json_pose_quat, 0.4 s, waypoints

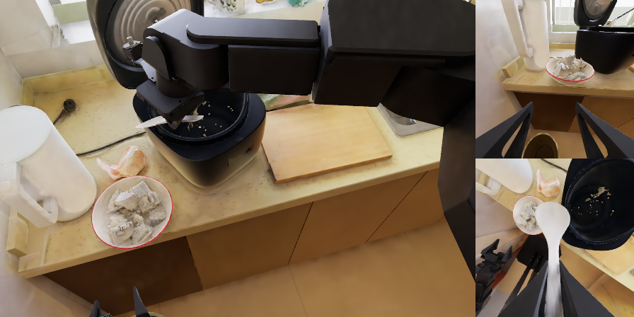R 510 69 324, 9 13 -99, 57 -82 -6, 16. L 308 252 91, 97 7 -23, 7 -100 -1, 68. Camera 113 71 773, 54 -15 -83, -27 -96 0
{"right": {"position": [0.510, 0.069, 0.324], "rotation": [0.049, -0.952, -0.295, -0.060], "gripper": 0.016}, "left": {"position": [0.308, 0.252, 0.091], "rotation": [0.027, -0.785, -0.026, -0.619], "gripper": 0.068}}

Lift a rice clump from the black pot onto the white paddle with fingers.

{"right": {"position": [0.524, 0.035, 0.324], "rotation": [0.026, -0.951, -0.300, -0.062], "gripper": 0.000}, "left": {"rotation": [0.027, -0.784, -0.025, -0.619]}}
